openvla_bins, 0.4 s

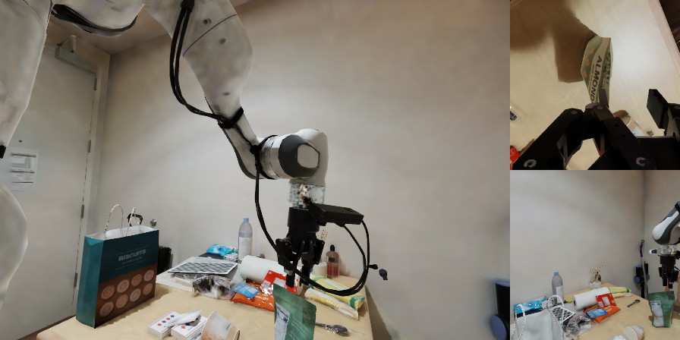R 98 253 471, -13 98 -12, -82 -18 -54, 44. Camera 450, 3 -100 8

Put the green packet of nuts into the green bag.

128 128 128 128 128 128 128
